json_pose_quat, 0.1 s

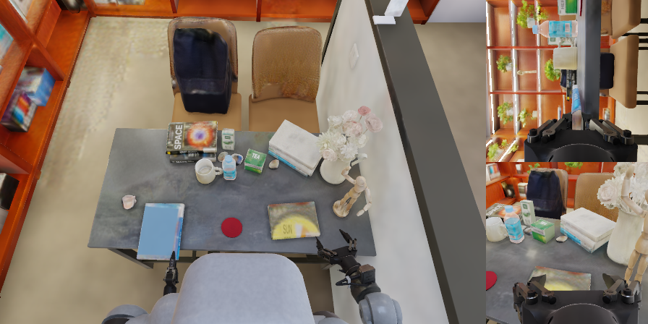R 302 -326 235, 80 23 -55, 28 -96 0, 89. L 272 248 14, 100 0 -1, -1 0 -100, 15. Camera 45 -37 1296, 45 1 -89, 1 -100 0
{"right": {"position": [0.302, -0.326, 0.235], "rotation": [0.064, -0.873, -0.124, -0.467], "gripper": 0.089}, "left": {"position": [0.272, 0.248, 0.014], "rotation": [0.497, -0.503, 0.501, -0.499], "gripper": 0.015}}

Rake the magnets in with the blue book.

{"left": {"position": [0.271, 0.245, 0.007], "rotation": [0.497, -0.502, 0.502, -0.499], "gripper": 0.000}}
